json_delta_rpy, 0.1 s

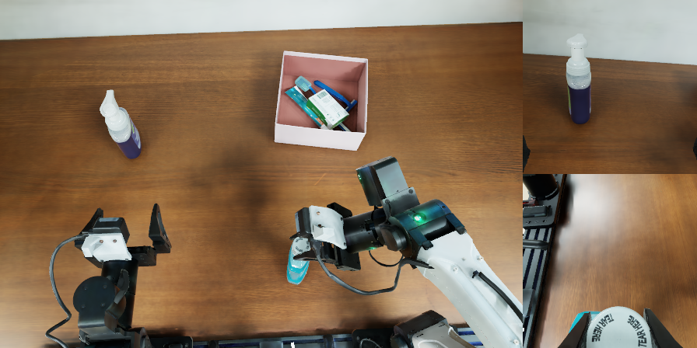R 168 -51 172, -6 80 -60, 100 3 -6, 31. L 242 246 174, 99 -1 -14, 0 -100 9, 98. Camera 20 25 910, 36 -2 -93, -4 -100 0

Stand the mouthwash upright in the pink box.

{"right": {"position": {"x": 16.5, "y": -5.1, "z": 20.2}, "rotation": {"roll": 0.1, "pitch": 0.1, "yaw": -4.8}, "grip": 0.00}}
